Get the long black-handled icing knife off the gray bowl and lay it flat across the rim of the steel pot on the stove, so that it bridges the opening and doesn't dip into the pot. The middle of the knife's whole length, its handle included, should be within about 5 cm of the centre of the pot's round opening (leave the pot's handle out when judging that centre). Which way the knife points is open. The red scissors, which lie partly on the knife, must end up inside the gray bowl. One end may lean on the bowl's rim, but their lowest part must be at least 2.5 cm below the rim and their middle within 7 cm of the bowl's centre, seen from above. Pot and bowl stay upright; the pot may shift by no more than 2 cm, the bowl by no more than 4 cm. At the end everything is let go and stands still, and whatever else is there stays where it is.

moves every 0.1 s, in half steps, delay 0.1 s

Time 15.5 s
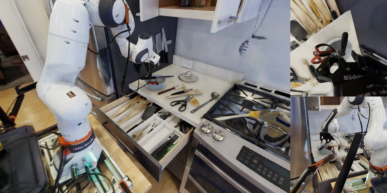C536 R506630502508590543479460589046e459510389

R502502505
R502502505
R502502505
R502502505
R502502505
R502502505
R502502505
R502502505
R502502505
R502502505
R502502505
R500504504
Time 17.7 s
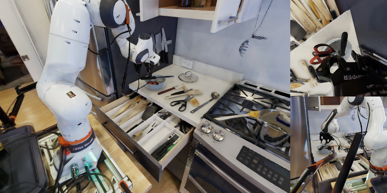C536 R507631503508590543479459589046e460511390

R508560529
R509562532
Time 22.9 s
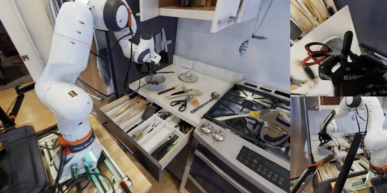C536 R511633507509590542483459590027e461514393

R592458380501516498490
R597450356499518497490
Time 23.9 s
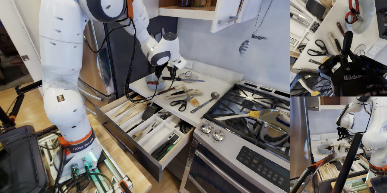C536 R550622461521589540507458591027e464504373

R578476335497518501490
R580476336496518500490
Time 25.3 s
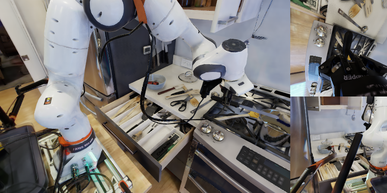C536 R609615385536589527546458578026e480510357

R679506430497530501490
R685506444497530503490
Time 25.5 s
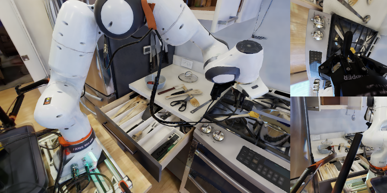C536 R620615379538589524552458574027e486516357

R677506464497528503490
R669506478496526500490
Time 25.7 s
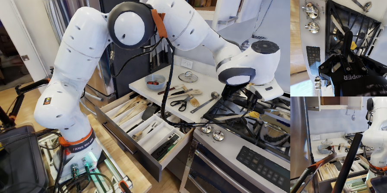C536 R632615376539590522558458570027e493524358

R640506490496520500490
R614506495494516500490
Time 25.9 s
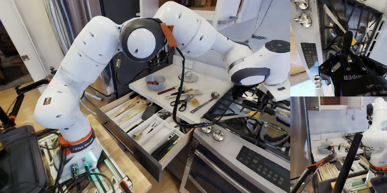C536 R639615375539590520561458568027e498531358

R578504493494510498490
R551500491494508498490
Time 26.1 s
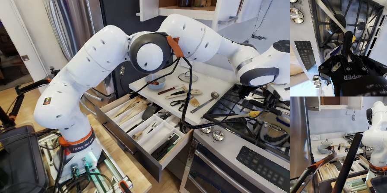C536 R647616376540590519563458565027e503541358

R531498489494504500490
R518494488494504500490
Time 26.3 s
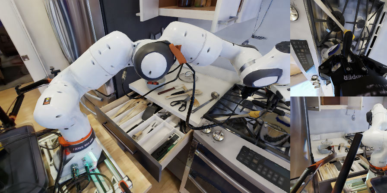C536 R650617376540590519563458565027e505545358

R512492487494504500490
R507494488494504500490
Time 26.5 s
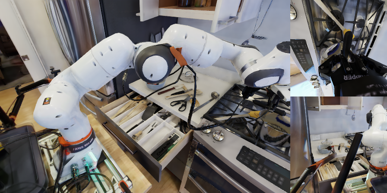C536 R651616376541589518563458565027e505546358

R505498489
R502500494
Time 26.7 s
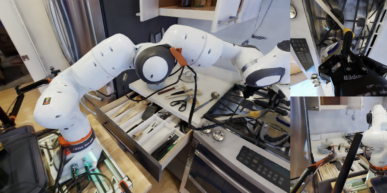C536 R651616375541590517564459565027e506547358

hold
hold
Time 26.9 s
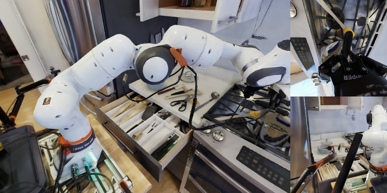C536 R651616374541590516564459565027e506547358

hold
hold
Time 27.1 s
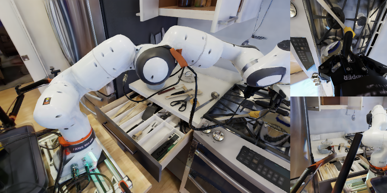C536 R652616374541590516564459565027e506547358

hold
hold
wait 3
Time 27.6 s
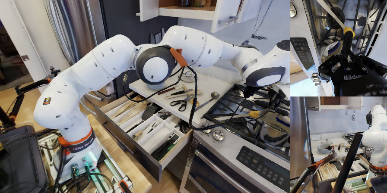C536 R651616375541590515564460565027e506547358

R496506498
R494510500
R492514499
R490518498
R489518500
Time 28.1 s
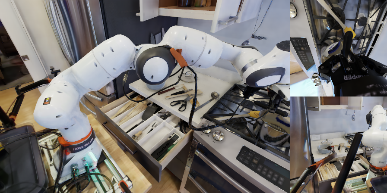C536 R651617375540590515565460565027e506547358

R491516501
R488516502
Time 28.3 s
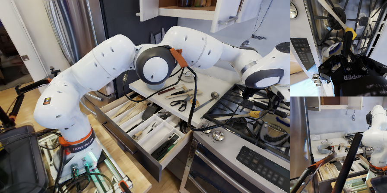C536 R651618374540590515565460565027e506547358

R488514502
R488512502
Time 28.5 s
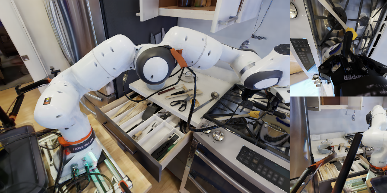C536 R650620374540590515565460565027e506547359

R488512502
R490510503
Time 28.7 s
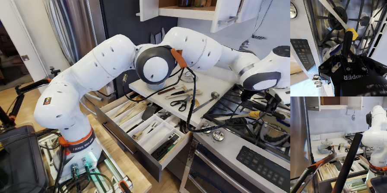C536 R650621374540590514565461565027e506547359

R490510503
R492510503
